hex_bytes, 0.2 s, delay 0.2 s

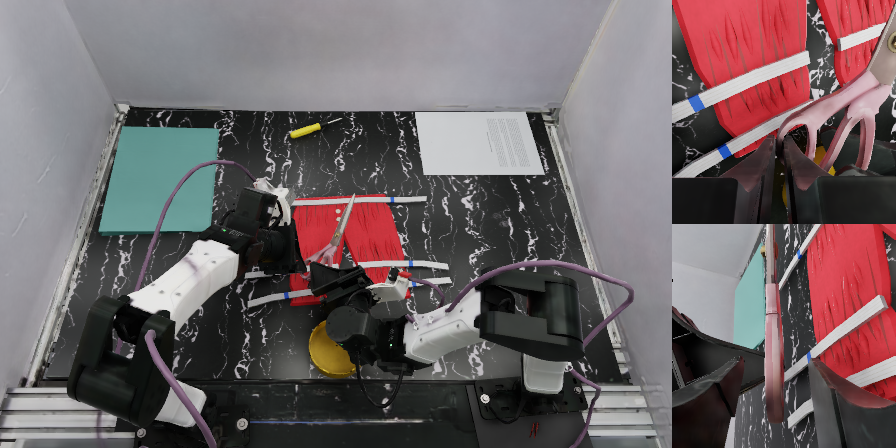R -6 847 414, -21 17 96, 44 89 -6, 50. L -55 859 437, 47 78 41, 88 -45 -16, 6. Camera 945, 2 85 53, 100 -2 0

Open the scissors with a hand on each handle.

8008008008008008007898108168037F47FD7FAFFF
